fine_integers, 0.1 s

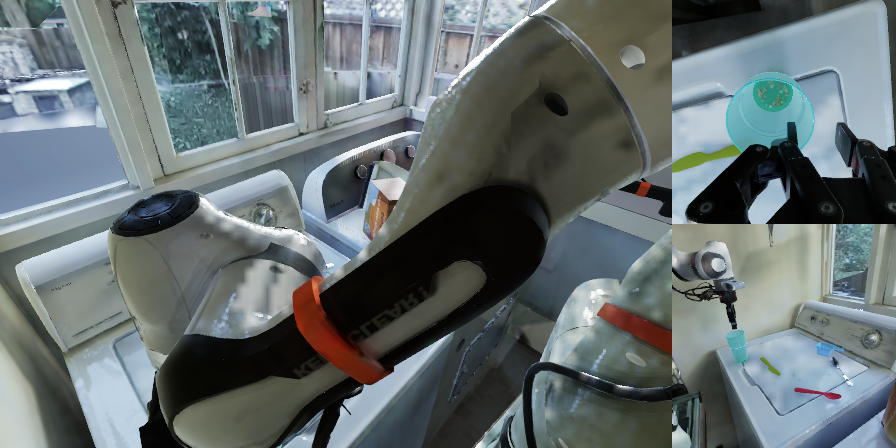R 284 375 168, 4 2 -100, 17 98 3, 40. Camera 1 393 652, 66 -50 -56, -61 -80 0
28401,37506,16830,2679,30943,405,3968

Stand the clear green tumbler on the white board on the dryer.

28434,37680,12291,2671,30821,577,3759
